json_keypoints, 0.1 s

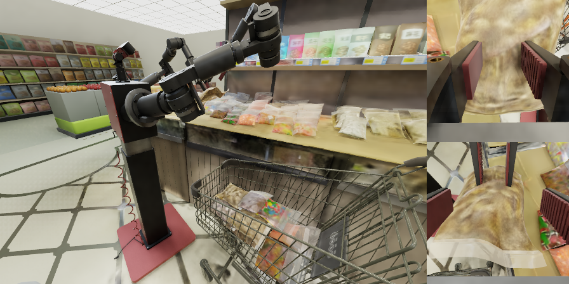R 381 -189 308, -7 61 -79, 99 13 1, 83. L 371 -138 244, 8 -63 -77, -99 -12 -1, 34. Camera -266 -973 360, 58 71 -40, 78 -63 0
{"right": {"points": [389.4, -263.2, 402.4, 329.9, -196.0, 307.5, 432.3, -182.9, 308.8]}, "left": {"points": [360.8, -62.9, 336.6, 344.0, -141.4, 243.5, 397.8, -134.7, 243.9]}}

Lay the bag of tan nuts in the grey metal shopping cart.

{"right": {"points": [380.7, -250.8, 344.6, 318.5, -185.6, 249.5, 422.7, -170.1, 250.3]}, "left": {"points": [360.5, -62.7, 336.5, 360.8, -139.1, 243.5, 380.6, -136.7, 243.6]}}
